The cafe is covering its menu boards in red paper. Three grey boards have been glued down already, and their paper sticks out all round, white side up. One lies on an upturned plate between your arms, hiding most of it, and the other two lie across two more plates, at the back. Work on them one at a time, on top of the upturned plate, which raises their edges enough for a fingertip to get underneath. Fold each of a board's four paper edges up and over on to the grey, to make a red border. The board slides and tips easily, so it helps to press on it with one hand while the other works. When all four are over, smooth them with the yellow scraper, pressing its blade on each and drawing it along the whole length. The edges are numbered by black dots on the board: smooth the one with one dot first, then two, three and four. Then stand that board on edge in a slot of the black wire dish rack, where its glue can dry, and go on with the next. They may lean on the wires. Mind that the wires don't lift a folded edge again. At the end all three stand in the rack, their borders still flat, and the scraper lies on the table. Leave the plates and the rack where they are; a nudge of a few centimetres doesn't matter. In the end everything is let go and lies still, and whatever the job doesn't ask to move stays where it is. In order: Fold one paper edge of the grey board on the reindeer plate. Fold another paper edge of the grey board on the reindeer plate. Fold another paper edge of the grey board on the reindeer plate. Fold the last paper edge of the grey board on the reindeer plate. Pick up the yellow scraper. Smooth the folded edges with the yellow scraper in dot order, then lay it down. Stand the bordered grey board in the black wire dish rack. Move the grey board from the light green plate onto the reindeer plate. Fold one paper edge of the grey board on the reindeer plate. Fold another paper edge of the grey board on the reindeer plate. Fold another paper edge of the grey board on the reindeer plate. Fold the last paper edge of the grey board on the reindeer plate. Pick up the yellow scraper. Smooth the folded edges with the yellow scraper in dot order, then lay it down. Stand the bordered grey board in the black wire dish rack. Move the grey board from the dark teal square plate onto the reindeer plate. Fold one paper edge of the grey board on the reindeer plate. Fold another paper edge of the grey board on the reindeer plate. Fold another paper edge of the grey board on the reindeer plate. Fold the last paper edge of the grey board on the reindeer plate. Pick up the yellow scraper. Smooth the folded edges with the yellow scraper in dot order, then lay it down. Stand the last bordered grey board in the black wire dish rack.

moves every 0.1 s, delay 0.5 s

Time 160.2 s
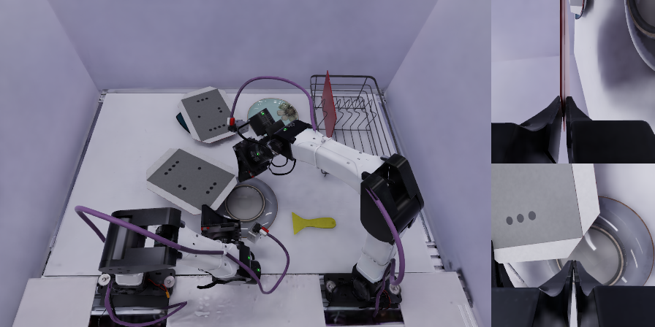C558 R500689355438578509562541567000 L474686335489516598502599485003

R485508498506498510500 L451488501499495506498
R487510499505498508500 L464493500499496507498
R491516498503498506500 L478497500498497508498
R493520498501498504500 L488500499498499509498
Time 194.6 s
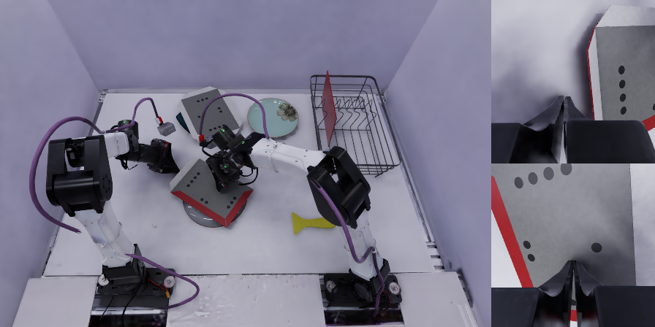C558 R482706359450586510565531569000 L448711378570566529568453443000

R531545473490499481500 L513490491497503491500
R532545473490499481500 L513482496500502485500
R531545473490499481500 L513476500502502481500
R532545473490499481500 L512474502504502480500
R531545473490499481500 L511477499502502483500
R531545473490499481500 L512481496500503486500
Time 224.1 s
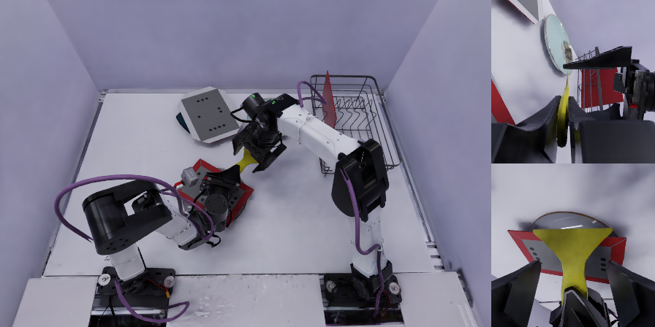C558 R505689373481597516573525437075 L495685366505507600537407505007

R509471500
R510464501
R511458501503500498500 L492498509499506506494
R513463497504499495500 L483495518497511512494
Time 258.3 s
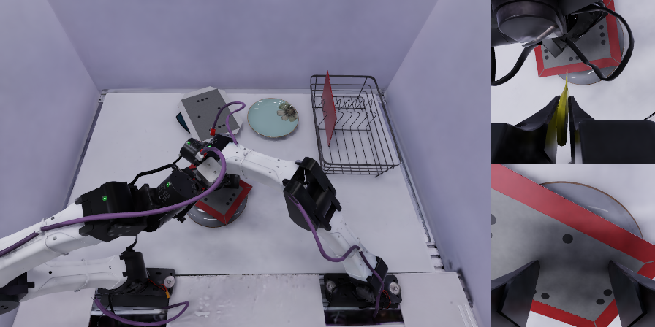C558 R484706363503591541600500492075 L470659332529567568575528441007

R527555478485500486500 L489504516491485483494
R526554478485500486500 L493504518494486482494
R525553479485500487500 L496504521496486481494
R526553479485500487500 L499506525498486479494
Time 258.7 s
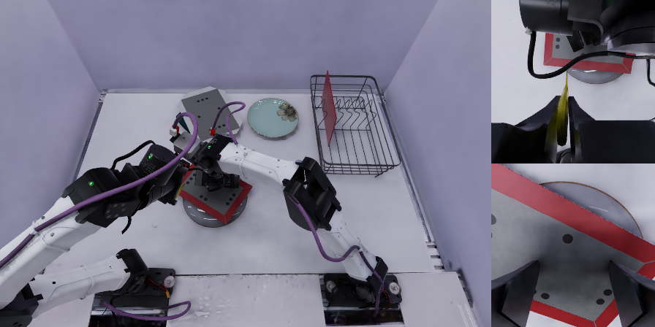C558 R484706363503591541600500492075 L460658340519571567592512462007

R527555478485500486500 L500510527499485479494
R526554478485500486500 L501514528500486478494
R525553479485500487500 L503516529501486478494
R526553479485500487500 L505517532503486477494
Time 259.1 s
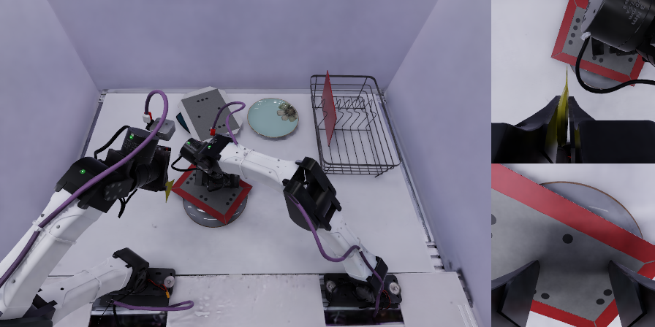C558 R484706363503591541600500492075 L451659345512575566599499484007

R527555478485500486500 L507516534504486476494
R526554478485500486500 L509517535506487475494
R525553479485500487500 L510516537506487475494
R526553479485500487500 L512516538507487475494
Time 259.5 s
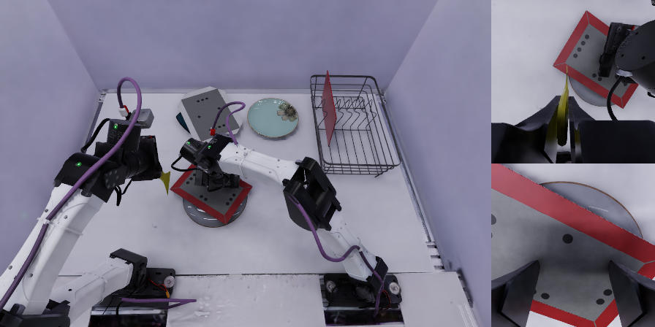C558 R484706363503591541600500492075 L446663352509574567598482506007

R527555478485500486500 L513515539508487474494
R526554478485500486500 L513516540509487474494
R525553479485500487500 L512516540509487473494
R526554479485500487500 L513514541510488473494
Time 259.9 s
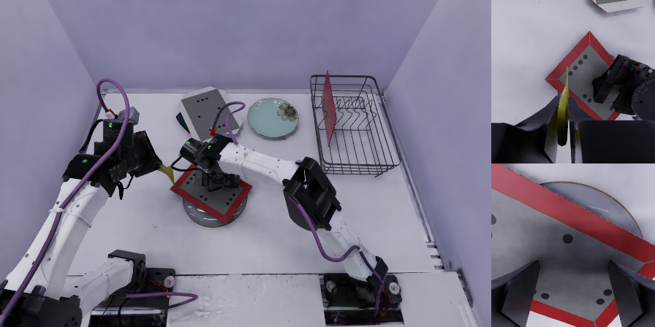C558 R484706363503591541600500492075 L444668360509571569592467522007

R527554478485500486500 L514513540510489472494
R526554478485500486500 L514514534510491476494
R525553479485500487500 L513513528510494480494
R526554479485500486500 L513509521509497485494
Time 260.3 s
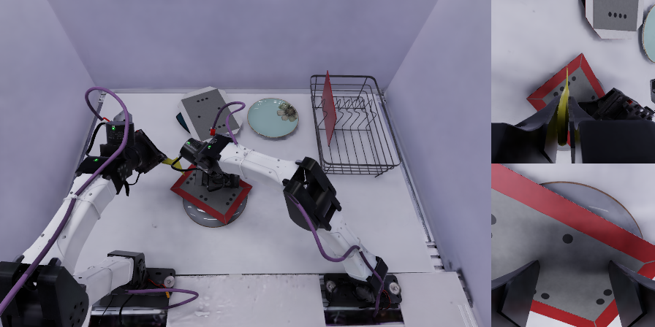C558 R484706363503591541600500492075 L444677371510567573576447538007

R527555478485500486500 L511507514509500489494
R527554478485500486500 L510505509508502493494
R527555478485500486500 L509506504507504495494
R526553478485500487500 L509507502505504496494
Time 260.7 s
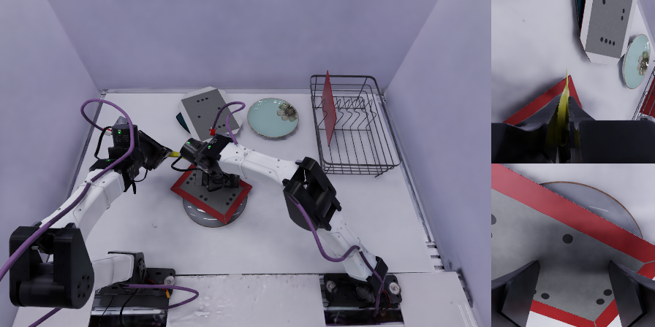C558 R484706363503591541600500492075 L444685380511563577557432547007

R526553478485500487500 L508508501504505497494
R525553479485500487500 L508509500503505497494
R525553479485500487500 L508509499503505497494
R525553479485500487500 L508509498503505497494
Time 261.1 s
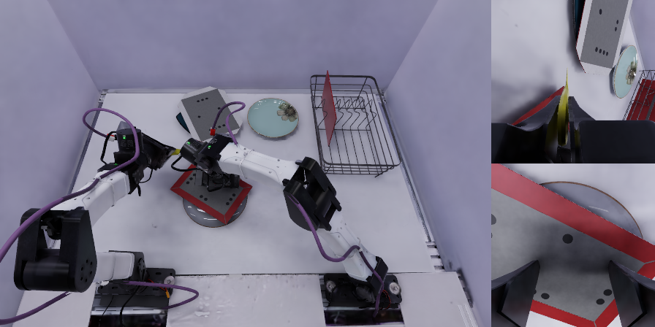C558 R484706363503591541600500492075 L445689383512558580551427546007

R526554478485500486500 L509506497503505498494
R526554478485500486500 L508503498503505498494
R526554478485500486500 L508501498503505498494
R527555478485500486500 L508501498503505498494
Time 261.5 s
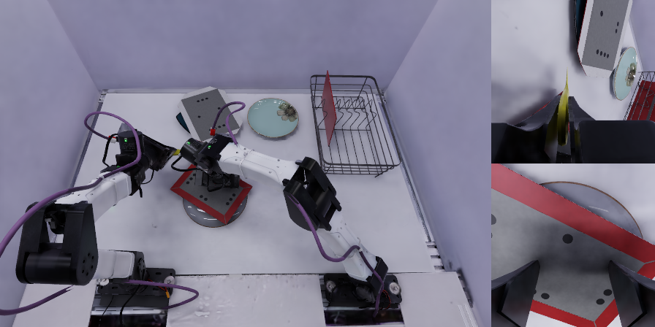C558 R484706363503591541600500492075 L445691384512558581550426545007

R527555478485500486500 L508502497502505498494
R527555478485500486500 L508502496502505498494
R526553479485500487500 L508502496501504498494
R525553479485500487500 L506501498501503499494
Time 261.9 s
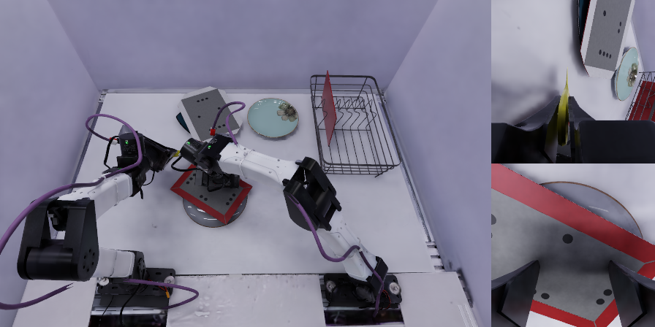C558 R484706363503591541600500492075 L445692384512557581550426545007

R525553479485500487500 L504499500
R525553479485500487500 L502499500
R526554478485500486500
R526554478485500486500
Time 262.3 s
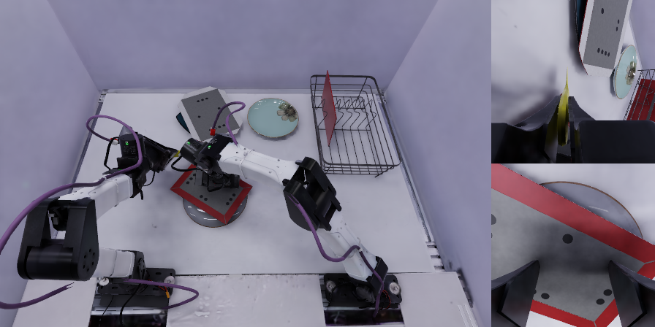C558 R484706363503591541600500492075 L446692384514556582550425543007

R526554478485500486500
R527555478485500486500
R524554477485500486500 L499506498
R522554476485499485500 L499512498499500501494
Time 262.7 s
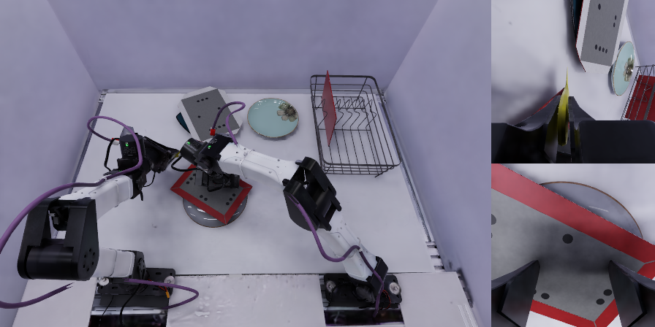C558 R484706363503591541600500492075 L447692384517555582550424541007

R522553476485499485500 L498517494496499502494
R522554476485499485500 L497519492494499503494
R525553479486500485500 L495522487491499504494
R528553482487500484500 L492528482488499505494
R528553482487500484500 L487528474488499504494
R527553481487500484500 L483527465489499504494
R527553481487500484500 L479527455488500504494
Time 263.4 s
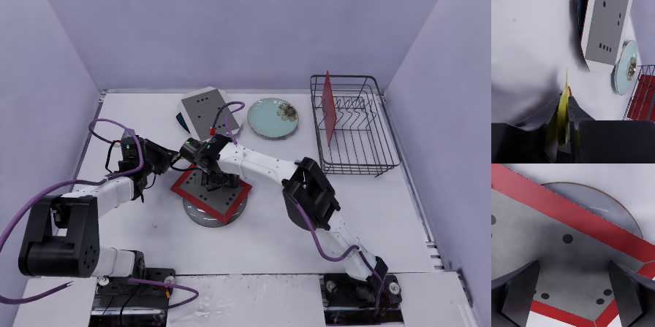C558 R483706363504591540600499492075 L447694383517555582550424542007

R527553481487500484500 L476526449488500504494
R527553481487500485500 L476525449487500504494
R527553481487500485500 L477525449488501504494
R527553481487499484500 L479524450488502503494
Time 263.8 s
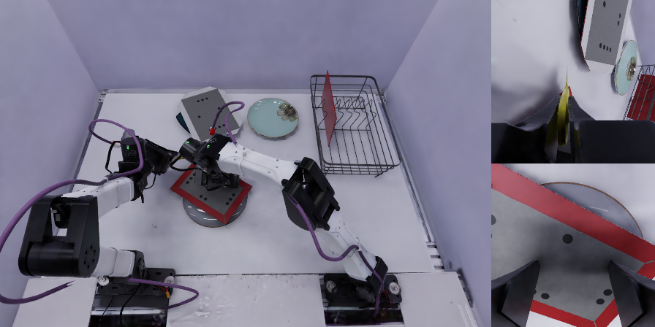C558 R483706363504591540600499492075 L447695383517555582549423541007

R528553481487499484500 L480524450488502503494
R528553481487499484500 L482523450488503502494
R528553481488500484500 L484522450488503502494
R528553482488500484500 L484521451488503501494
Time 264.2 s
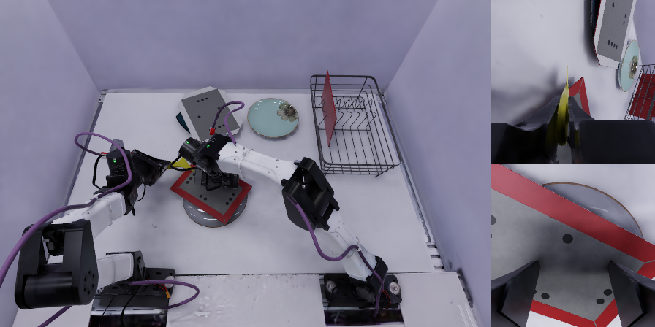C558 R483706363504591540600499491075 L439695372514554583548423542007

R528553482488500484500 L486521451489504501494
R527553480487499485500 L491515459492505500494
R526553478486499485500 L496510466495506499494
R520540484490499489500 L503504475496507498494
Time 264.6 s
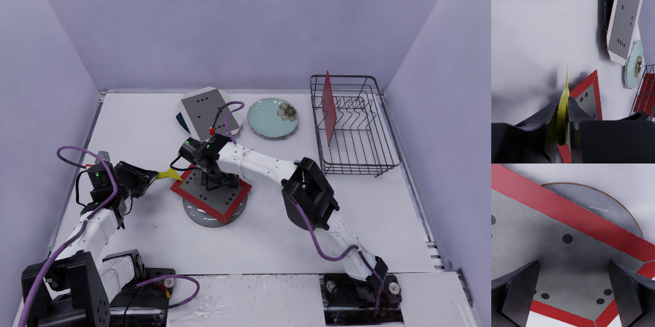C558 R483706363504591540600499491075 L431695362512554583548424543007

R513526489494499493500 L506494483498507497494
R514527489493499493500 L508492490499507498494
R508515494496499496500 L506485494501506498494
R502502499499499500500 L503477498503504499494
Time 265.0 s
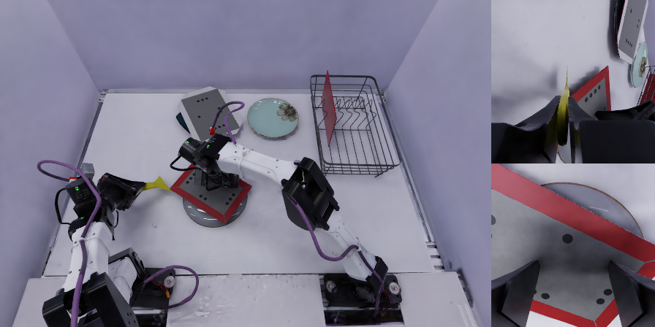C558 R483706363504591540600499491075 L424695353509556582549426545007

R502502499 L501477500504503499494
R503484497 L500468503503503499494
R503465497 L499462506502502498494
R503462496500498499500 L497467510502501496494
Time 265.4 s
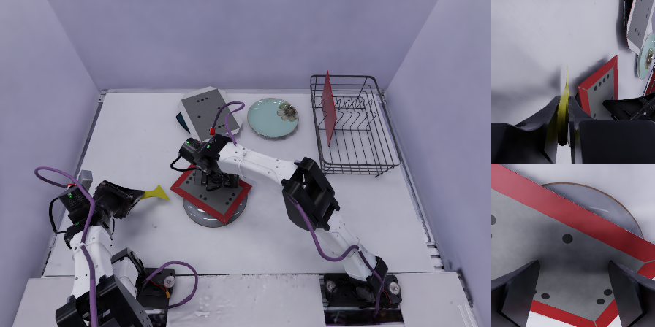C558 R483706363504591541600499491075 L425696349514558580549426545007

R501464497501497499500 L497478511502499494494
R503478494501496498500 L499493509500498491494
R503481493500495498500 L498495509500498491494
R499479494501495500500 L496491511503497493494
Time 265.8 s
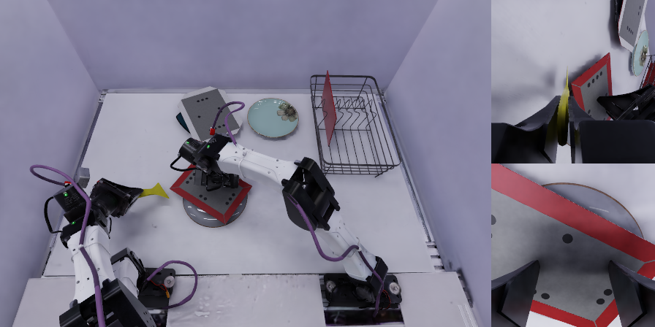C558 R484705363505591540600499491075 L425691349514555582550424543007

R496477495502494501500 L496490512504497493494
R494475495503494501500 L495488513505497494494
R494475496503494502500 L496491511504498494494
R494476497502495503500 L498492507503499495494
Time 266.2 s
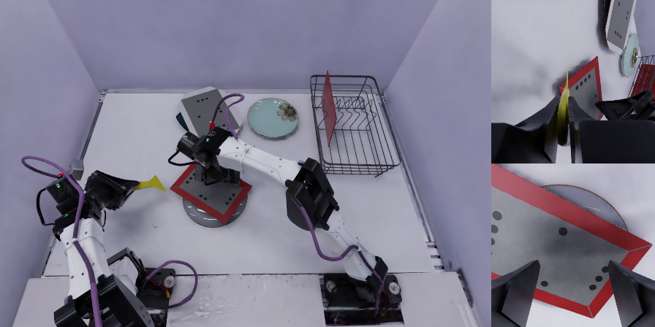C558 R486699363508591541599495491075 L423687352516555582546422543007

R495479497501496503500 L499492504503499497494
R495479498501497503500 L500492502502499497494
R495479498501497504500 L500493501502500497494
R494480498501497504500 L501494501
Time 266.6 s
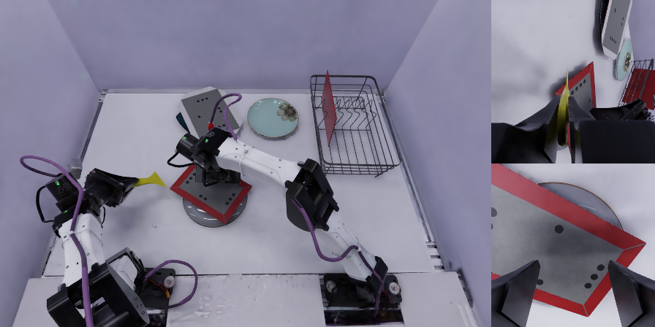C558 R486698362509590543600493494075 L422687355516553583542420543007

R496484497501497503500 L501495501
R496485498501498503500 L501496501
R496486498501499503500 L500497501
R496489499501499503500 L500497501
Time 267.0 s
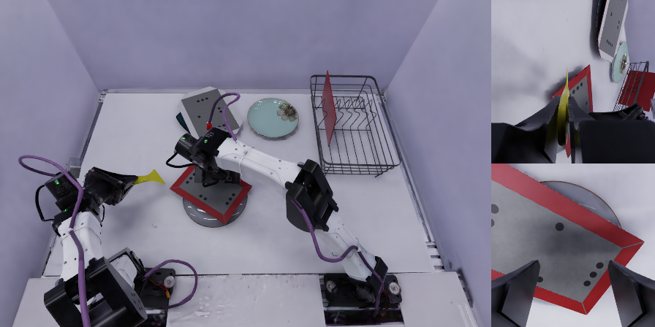C558 R486697362509590543600492495075 L422686356516552584541419542007

R498494499 L499498501
L499498501
R500504499 L499498501
R500506499 L499498501
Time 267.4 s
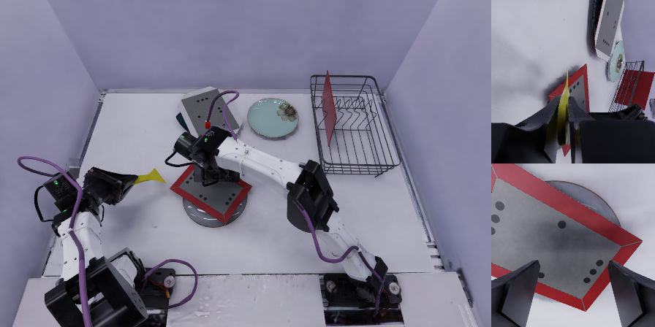C558 R485695362508590544600493497075 L422685356518550585539417541007

R500506499 L499498501
R500505499 L499498501
R500505499 L499498501
R500505499 L499498501
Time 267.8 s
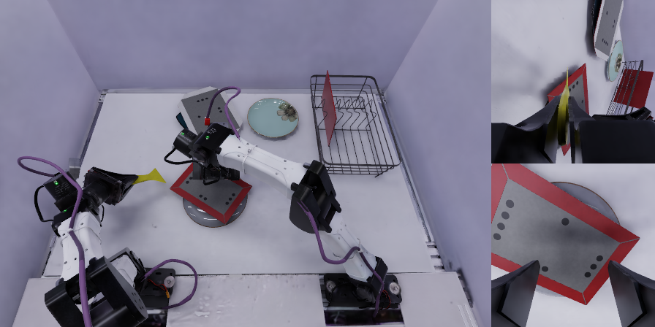C558 R485692362506589545600495497075 L422685356518550585538417541007

R500505500
R500504500
R499502501
R499502501
hold
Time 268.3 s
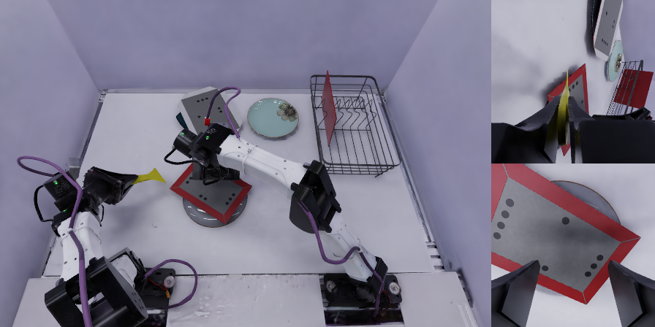C558 R485692362506589544600495498075 L422685356518550585539417541007

hold
R500500496503495496475 L494505512501497495494
R500500492507489493475 L488510525502494490494
R500499492507489492483 L488510525503494490494
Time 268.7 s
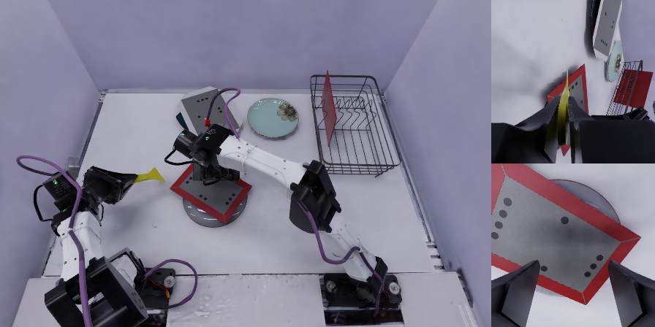C558 R485692361506590544600495498075 L422685356518550585539417540007

R500493491511487491500 L487512530504493487494
R498483496515485492500 L487509534507493486494
R502483500514489493500 L491505528507494489494
R501482500515487492500 L492512526506494487494
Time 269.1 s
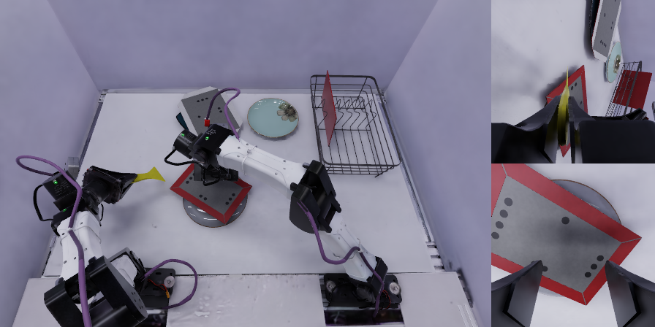C558 R485694360506589544600493501051 L420684359517548586536416540007

R500483500516486492500 L493510526508494486494
R502486497518483489500 L495521521507495489494
R501485494519481488500 L500531514504498492494
R497482495520480489500 L504532505504499497494
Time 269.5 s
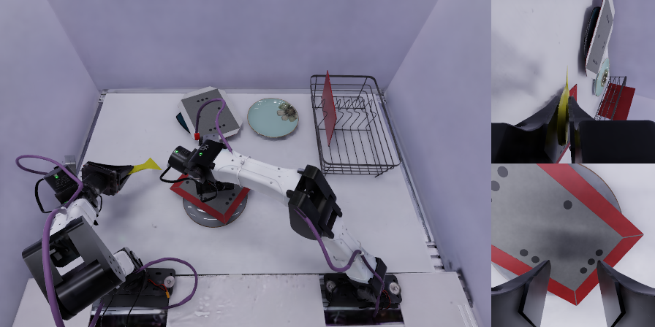C558 R484696355507586550597483515051 L414691368516546587520412543007

R497481497520480489500 L505532502505501500494
R497481498520481489500 L506522499504501501494
R497481498520481489500 L506511498504501501494
R497481498521481489500 L506498498504501502494
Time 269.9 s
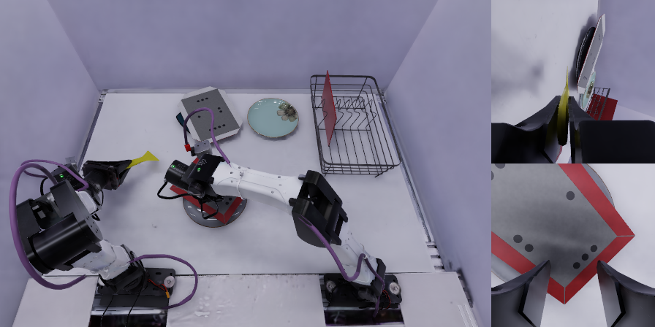C558 R485696352506581559593473527051 L411696375516541590509409541007

R496481496521481489500 L506498497503501501494
R495480496521481490500 L508502494
R494479496520481490500 L509504493
R494479496520482491500 L508505494
